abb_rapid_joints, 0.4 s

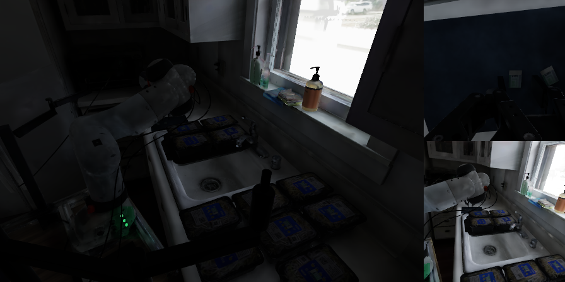R joints -3 69 71 -86 -68 106 14, 493 498 41, 1 0 -100, -90 44 -1, 36. Camera -92 -675 673, 54 66 -53, 78 -63 0
MoveAbsJ [-2.8,69.3,71.3,-85.7,-68.4,105.9,13.7], vmax, fine, tool0;
g_MoveTo 36.3;

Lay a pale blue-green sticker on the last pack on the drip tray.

MoveAbsJ [-1.5,70.7,70.6,-83.8,-68.3,105.7,13.4], vmax, fine, tool0;
g_MoveTo 36.6;
